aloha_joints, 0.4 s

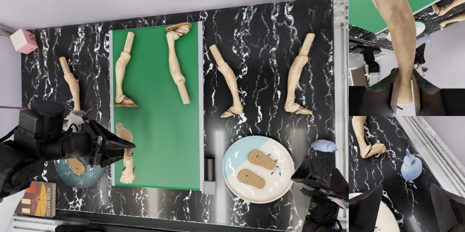R joints -33 78 16 41 -9 4, 310 -466 83, 87 -36 -34, -42 -90 -13, 76. L joints -23 121 121 -75 32 -88, 370 21 222, 0 -57 -82, 88 -40 27, 20. Camera 453 -198 705, -1 20 -98, -1 -98 -20
[-0.404, 2.109, 2.112, -1.314, 0.566, -1.543, 0.23, -0.569, 1.361, 0.281, 0.722, -0.158, 0.074, 0.87]

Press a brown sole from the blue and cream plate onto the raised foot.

[-0.404, 2.109, 2.112, -1.314, 0.566, -1.543, 0.00, -0.383, 1.232, 0.478, 0.089, 0.193, 0.492, 0.66]
